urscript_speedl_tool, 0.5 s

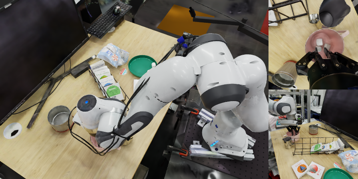R -159 973 401, 1 100 3, 34 3 -94, 35. Camera 1030, 1 82 58, 100 -1 0

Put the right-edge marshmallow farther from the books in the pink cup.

speedl(in_tool([0.003, 0.000, -0.154, -0.01, 0.00, -0.01]), a=5)
rq_move(156)
